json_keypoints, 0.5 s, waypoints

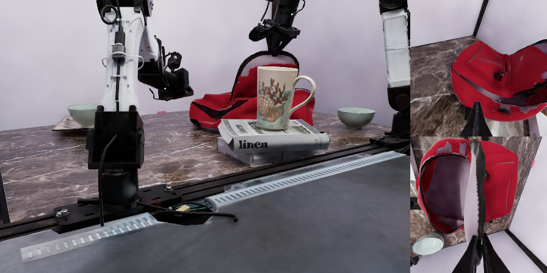R 332 -209 234, 34 3 -94, 94 7 35, 11. L 429 33 121, 31 -87 -37, -81 -45 38, 0. Camera -552 563 269, 83 -49 -25, -51 -86 -1
{"right": {"points": [290.7, -212.5, 347.1, 317.6, -210.1, 229.1, 346.4, -207.9, 239.8]}, "left": {"points": [391.8, 137.8, 166.1, 421.1, 28.5, 125.2, 437.3, 37.5, 117.5]}}

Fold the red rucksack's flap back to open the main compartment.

{"right": {"points": [292.7, -210.8, 352.9, 304.8, -209.4, 229.7, 361.5, -205.4, 250.2]}, "left": {"points": [391.8, 137.8, 166.2, 421.2, 28.4, 125.3, 437.3, 37.4, 117.6]}}
